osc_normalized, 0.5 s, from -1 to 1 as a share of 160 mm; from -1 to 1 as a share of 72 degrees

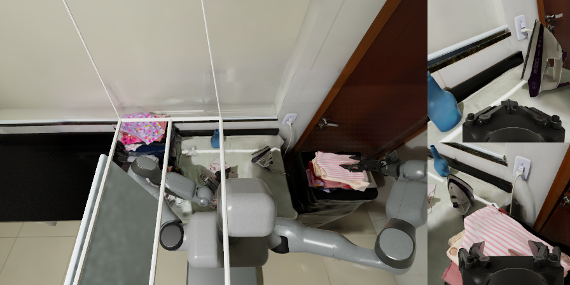R 355 -645 366, 52 33 -79, 54 -84 1, 80. L 426 -55 156, 75 -56 -35, -65 -72 -25, 0. Camera -105 43 1351, 52 0 -86, -2 -100 -1

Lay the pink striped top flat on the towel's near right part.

[0.041, -0.056, -0.235, -0.005, 0.000, 0.008, -0.80, 0.000, 0.000, 0.000, 0.000, 0.000, 0.000, 1.00]
